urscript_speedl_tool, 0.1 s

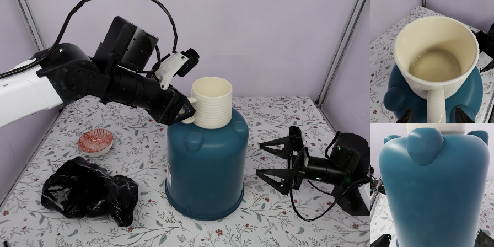R 191 475 424, -95 4 31, 32 2 95, 94. L -8 320 440, 65 61 45, 56 1 -83, 45. Camera 651, -1 64 77, 100 1 0

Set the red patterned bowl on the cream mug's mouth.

speedl(in_tool([0.000, 0.000, 0.000, 0.00, 0.00, 0.00]), a=5) # right
rq_move(0) # right
speedl(in_tool([-0.022, -0.057, -0.113, 0.16, -0.01, -0.35]), a=5) # left
rq_move(131) # left
